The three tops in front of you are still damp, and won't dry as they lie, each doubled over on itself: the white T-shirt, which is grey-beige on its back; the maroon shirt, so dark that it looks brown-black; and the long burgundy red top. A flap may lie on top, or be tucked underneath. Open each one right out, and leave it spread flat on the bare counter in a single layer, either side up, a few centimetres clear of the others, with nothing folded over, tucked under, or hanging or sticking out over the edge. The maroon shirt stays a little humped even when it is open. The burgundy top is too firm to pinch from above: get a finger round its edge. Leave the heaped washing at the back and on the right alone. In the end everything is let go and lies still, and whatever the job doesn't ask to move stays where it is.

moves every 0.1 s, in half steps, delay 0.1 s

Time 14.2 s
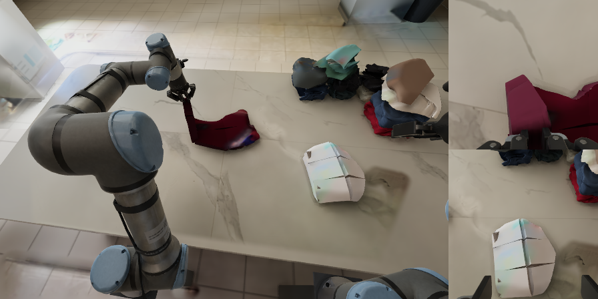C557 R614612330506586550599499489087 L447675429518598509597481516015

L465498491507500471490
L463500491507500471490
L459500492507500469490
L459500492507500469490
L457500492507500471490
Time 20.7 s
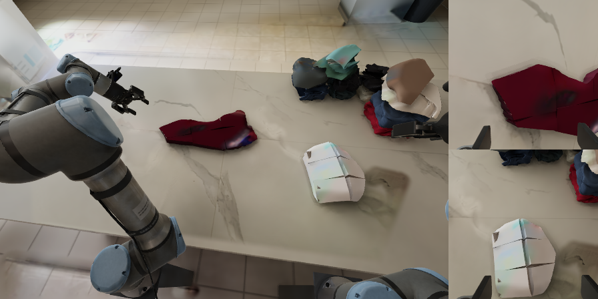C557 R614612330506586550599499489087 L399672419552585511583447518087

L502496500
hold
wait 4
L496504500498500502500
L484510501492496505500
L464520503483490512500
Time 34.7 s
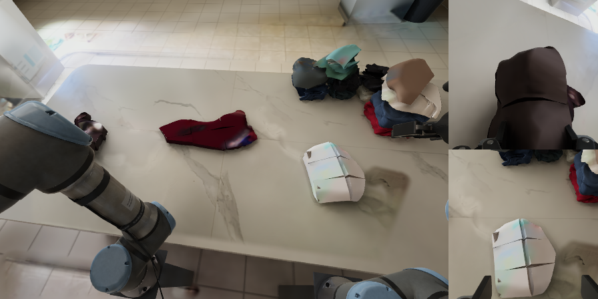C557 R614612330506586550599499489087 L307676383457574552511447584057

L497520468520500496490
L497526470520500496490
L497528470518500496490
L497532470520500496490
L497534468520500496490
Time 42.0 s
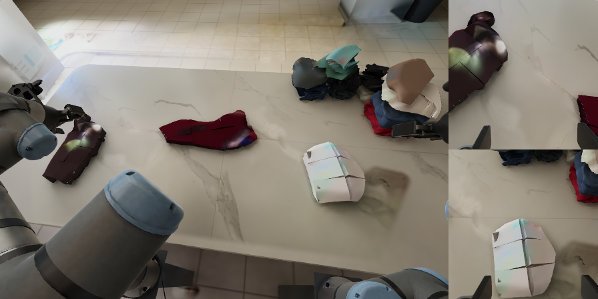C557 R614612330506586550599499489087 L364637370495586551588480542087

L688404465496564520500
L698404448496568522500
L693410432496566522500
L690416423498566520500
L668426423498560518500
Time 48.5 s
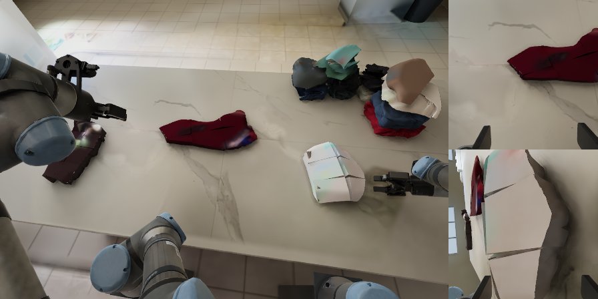C557 R638702335415545526543589486087 L411615355507588548599499488087

R463504473502516502500
R465504473500516502500
R472502478500514502500
R474502480500512500500
R476502482500510500500
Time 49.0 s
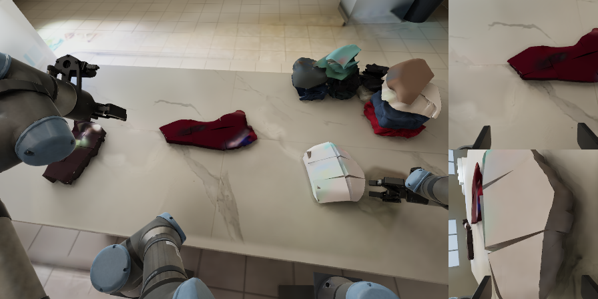C557 R633703332417544533541590483087 L411615355507588548599499488087

R478502482500510500500
R478502484500510500500
R480502484500510500500
R481502486502508500500
R483502488502508500500
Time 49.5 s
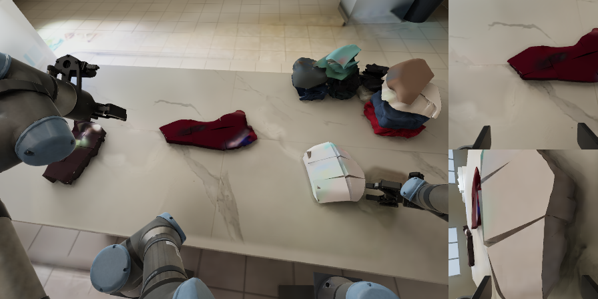C557 R630704329419544537540590481087 L411615355507588548599499488087

R485502487502506500500
R487502489500506500500
R487500491
R489500491500506500500
R489500493
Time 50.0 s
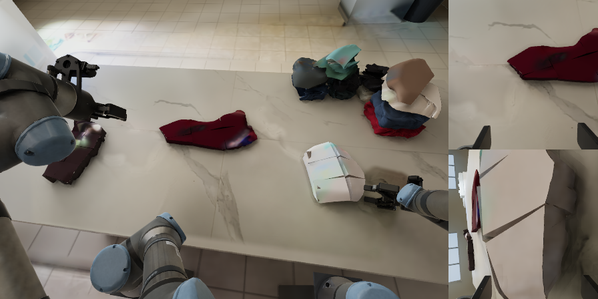C557 R628704327420544540539590480087 L411615355507588548599499488087

R489500493
R491500493
R491500495500504500500
R491500495
R493500495
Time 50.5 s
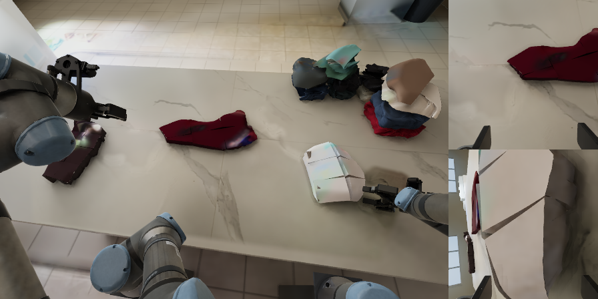C557 R627704326421544542539590479087 L411615355507588548599499488087

R493500495500504500500
R493498495
R493498495
R493498495
R493500495502504500500
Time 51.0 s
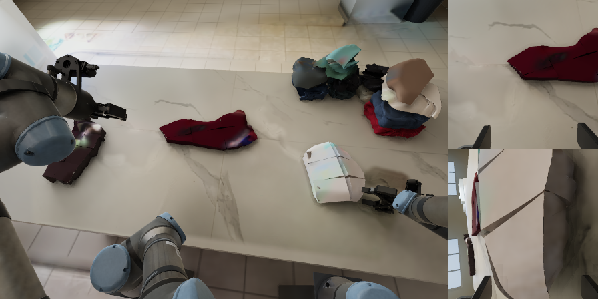C557 R626705326421544543539590478087 L411615355507588548599499488087

R491500495
R494500497
R496500498
R498498498
hold
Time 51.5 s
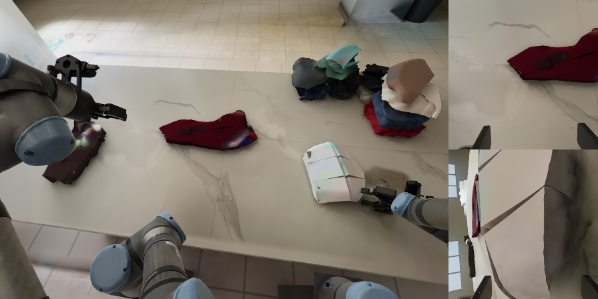C557 R625705325422544544538590478087 L411615355507588548599499488087

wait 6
R491506509
R484510518
R484510518
R476510520
R470508519
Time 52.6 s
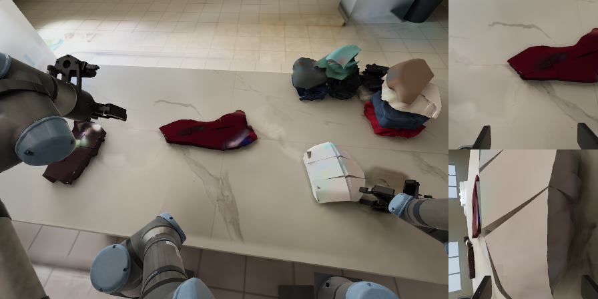C557 R624705327422544545538590479087 L411615355507588548599499488087

R466506521
R462504522
R469504517
R469502515
R471502515
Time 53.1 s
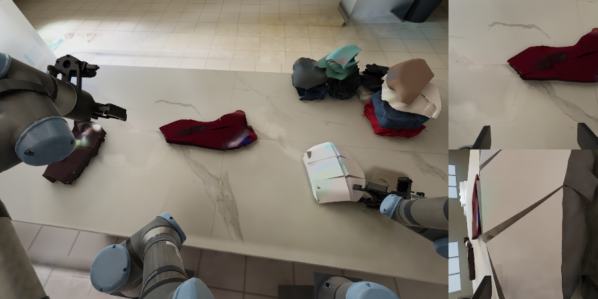C557 R619705330422544544538590479087 L411615355507588548599499488087

R473502514
R487494511
R501486508
R511478505
R518470504
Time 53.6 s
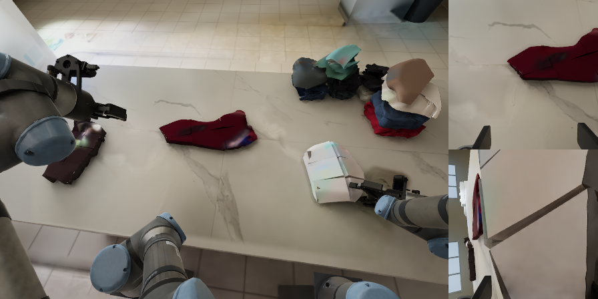C557 R617705331422544544538590478087 L411615355507588548599499488087

R518464504
R518462502
R514470503
R510480501
R506488501
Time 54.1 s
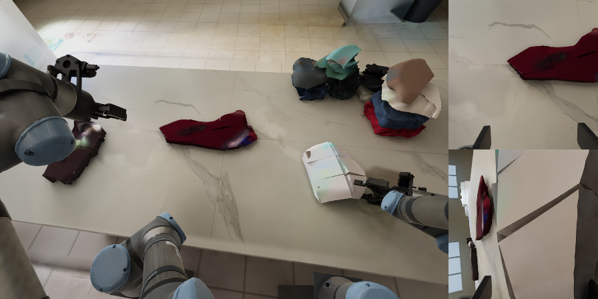C557 R619699332422544544538590478087 L411615355507588548599499488087

R502494500
hold
hold
hold
hold
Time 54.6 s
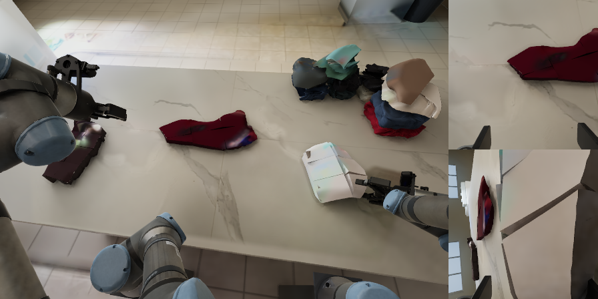C557 R619699332422544544538590478087 L411615355507588548599499488087

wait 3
R494510497
R487520493
R483530489
R479538494
R478540498
R482532502
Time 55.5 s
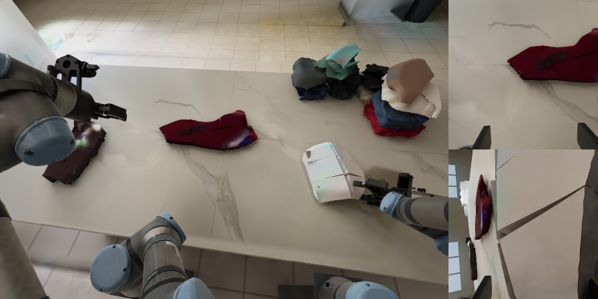C557 R618702331422544544539590479087 L411615355507588548599499488087

R480526504
R480520506
R479514508
R477510510
R481496508
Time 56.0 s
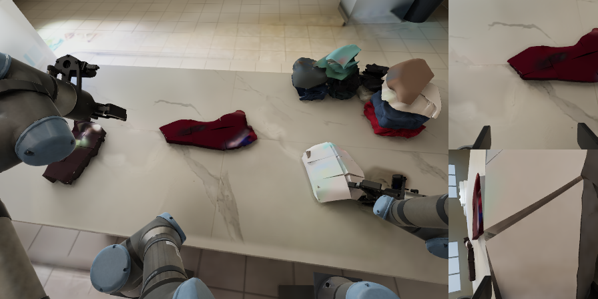C557 R615705332422544544539590479087 L411615355507588548599499488087

R486482505
R500472500498500502491
R512466497500500502491
R512472497500500502491
R520472496
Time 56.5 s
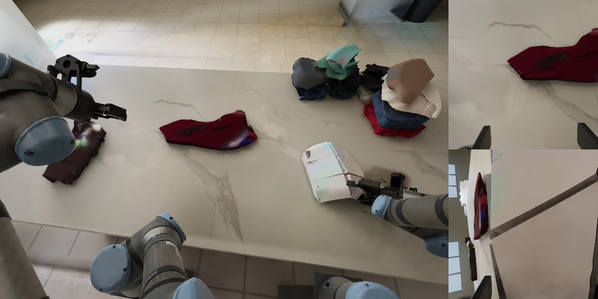C557 R614702332422544544538590478080 L411615355507588548599499488087

R524470494500500500489
R526470494500500500483
R527470491500500500483
R522478494500500500460
R514486495500500500460
